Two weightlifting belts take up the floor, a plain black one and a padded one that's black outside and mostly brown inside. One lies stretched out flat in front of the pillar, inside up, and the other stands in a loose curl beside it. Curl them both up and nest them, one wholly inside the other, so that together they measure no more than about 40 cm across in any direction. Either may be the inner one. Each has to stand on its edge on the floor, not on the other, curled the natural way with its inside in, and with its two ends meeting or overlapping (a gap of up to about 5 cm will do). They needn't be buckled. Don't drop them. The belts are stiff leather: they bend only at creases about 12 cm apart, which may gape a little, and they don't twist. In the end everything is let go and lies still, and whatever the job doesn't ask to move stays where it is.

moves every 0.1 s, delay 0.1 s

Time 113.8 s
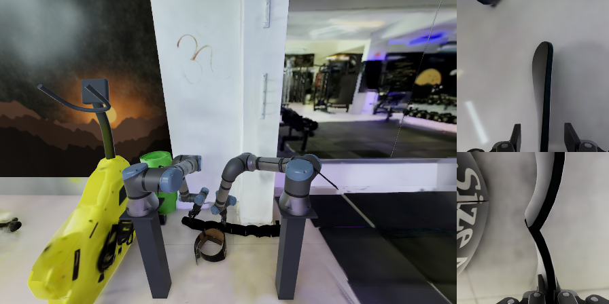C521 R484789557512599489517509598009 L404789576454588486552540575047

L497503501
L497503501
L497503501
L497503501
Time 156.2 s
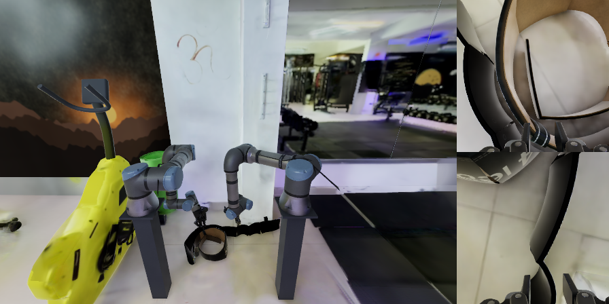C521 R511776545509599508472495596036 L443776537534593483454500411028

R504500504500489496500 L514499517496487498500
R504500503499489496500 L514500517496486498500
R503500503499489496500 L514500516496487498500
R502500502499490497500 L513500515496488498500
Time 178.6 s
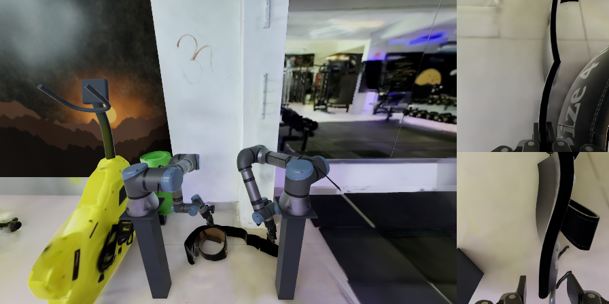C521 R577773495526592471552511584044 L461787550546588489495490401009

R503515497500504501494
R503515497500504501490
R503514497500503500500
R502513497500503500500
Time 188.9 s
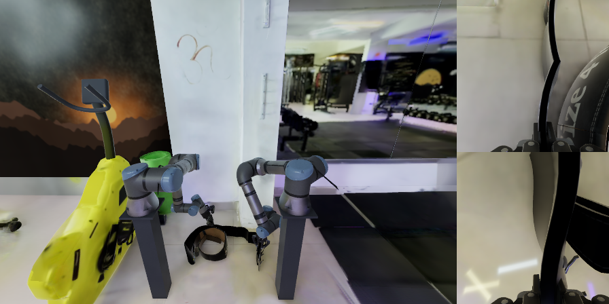C521 R545783486477593470592511461018 L461787550546588489495490401009

R490501525500512500490
R491501520500510501490
R491500520500510501490
R491500521500510501490
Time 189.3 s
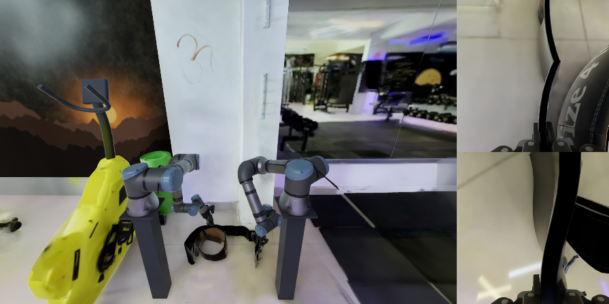C521 R543784491474593472588511453018 L461787550546588489495490401009

R490500522500510500490
R490500523501510500490
R490500522501509500490
R491500521501509500490
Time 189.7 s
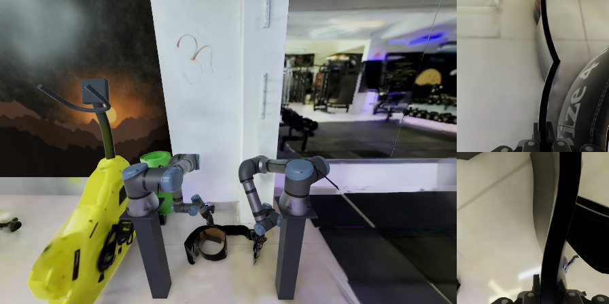C521 R541784496472593475584511446018 L461787550546588489495490401009

R493500518500507500490
R493500516500507501490
R493500515500506501490
R493500514500506501490
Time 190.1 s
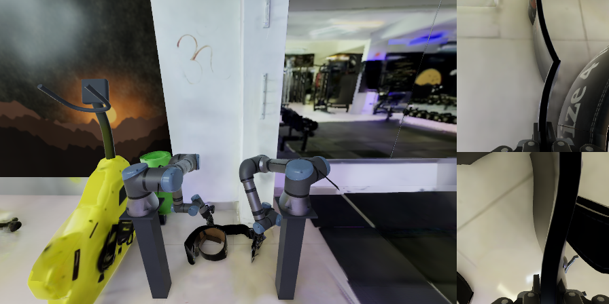C521 R540784500471593477580511441018 L461787550546588489495490401009

R494500513500505501490
R494500512500505500490
R494500511500505500490
R495500511500504500490
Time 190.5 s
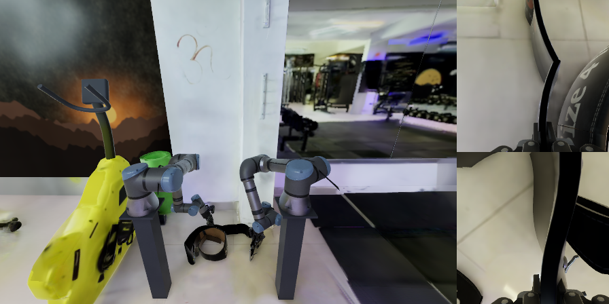C521 R538784503469593478578511438018 L461787550546588489495490401009

R495500510501504500490
R496500509501503500490
R497500508501503500490
R497500508501503500490
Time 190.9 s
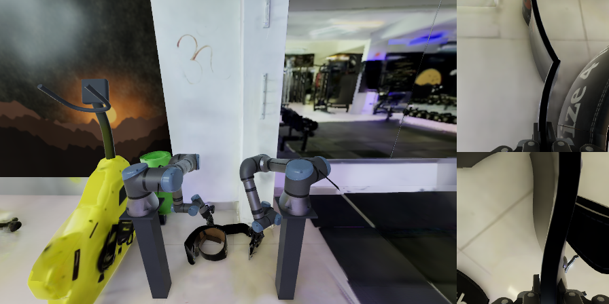C521 R538784505469593479576511436018 L461787550546588489495490401009

R497500508
R497500507500503500490
R497500507
R497500506
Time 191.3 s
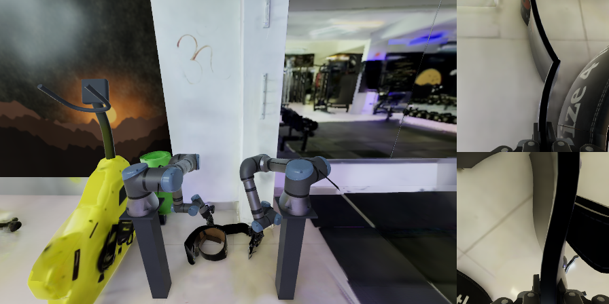C521 R537784506469593480574511434018 L461787550546588489495490401009

R497500506500502501490
R497500506
R497500505500502501490
R497500505
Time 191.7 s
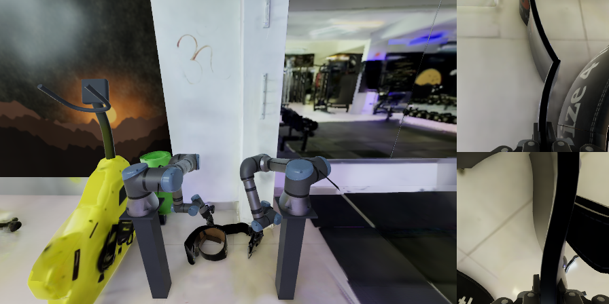C521 R537784507468593480574511433018 L461787550546588489495490401009

R497500505500502500490
R497500506
R497500506500502500490
R498500505
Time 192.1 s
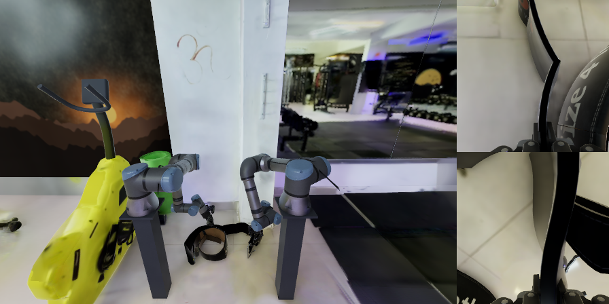C521 R536783508468593480573511432018 L461787550546588489495490401009

R498500504
R499500503
R499500502
hold
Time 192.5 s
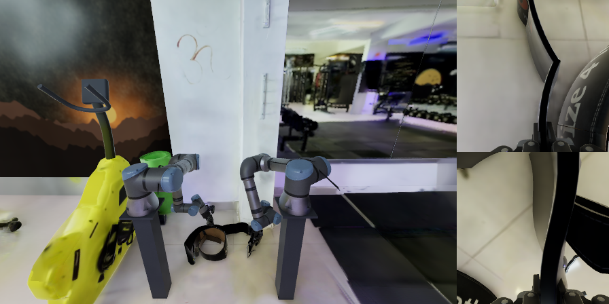C521 R536784509467593481572511431018 L461787550546588489495490401009

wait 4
R497500495501502500490
R494501489501503500490
R491501484501505500490
R490501479500505500490
R489501477500505500490
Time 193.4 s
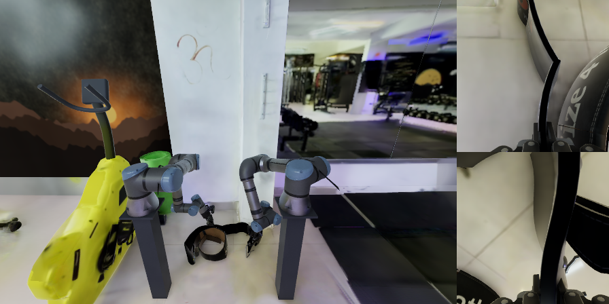C521 R534783507467593483569512429018 L461787550546588489495490401009

R489501476500506500490
R489501476500506500490
R490501478500505500490
R489501479500505500490
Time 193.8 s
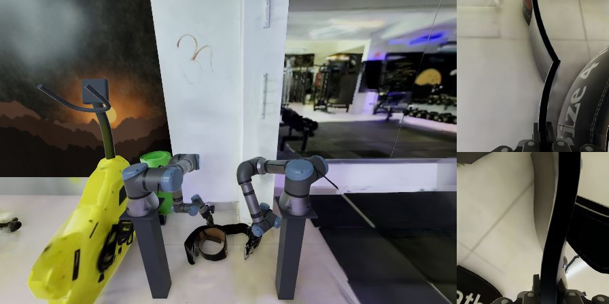C521 R531784502466593485566512426018 L461787550546588489495490401009

R488501480499505500490
R487501479499505500490
R486501479499505500490
R486501478500506500490
